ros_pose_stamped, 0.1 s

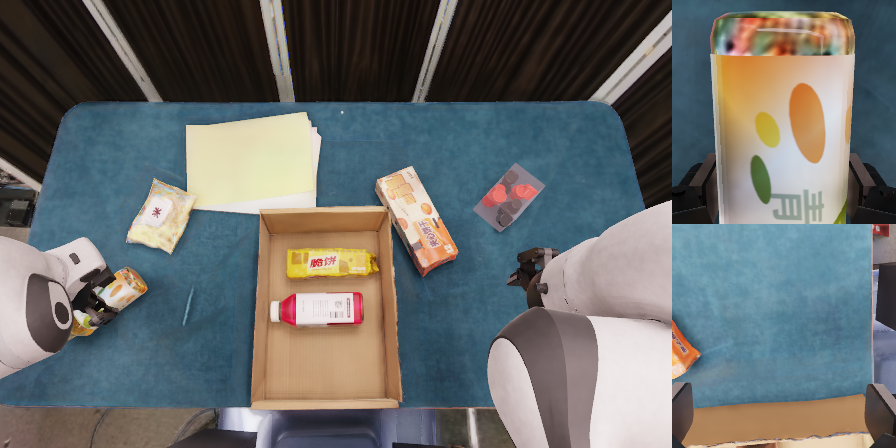R 330 -253 311, -2 -1 -100, -100 0 2, 85. L 341 461 42, 0 0 -100, -71 -70 0, 55. Camera 248 -4 876, 33 1 -94, 7 -100 1
right_pose: {position: {x: 0.3300, y: -0.2528, z: 0.3107}, orientation: {x: 0.706, y: -0.708, z: -0.006, w: 0.011}}
right_gripper: {position: 0.0850}
left_pose: {position: {x: 0.3411, y: 0.4608, z: 0.0423}, orientation: {x: 0.923, y: -0.385, z: -0.002, w: 0.000}}
left_gripper: {position: 0.0553}

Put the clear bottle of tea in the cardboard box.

left_pose: {position: {x: 0.3406, y: 0.4599, z: 0.0497}, orientation: {x: 0.923, y: -0.385, z: -0.002, w: 0.000}}
left_gripper: {position: 0.0419}
